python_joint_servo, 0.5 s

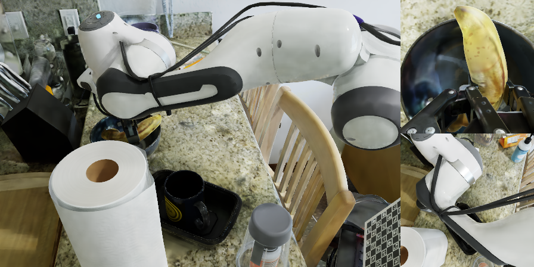R joints 18 42 -18 -67 0 109 -39, 753 33 63, 4 -22 -98, -67 72 -19, 34. Camera 321 582 628, 31 -71 -63, -91 -41 0
arm.servo_j([0.313, 0.728, -0.311, -1.163, -0.006, 1.895, -0.673])
arm.gripper.move(0.034)

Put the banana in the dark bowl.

arm.servo_j([0.285, 0.767, -0.284, -1.112, -0.003, 1.881, -0.702])
arm.gripper.move(0.033)
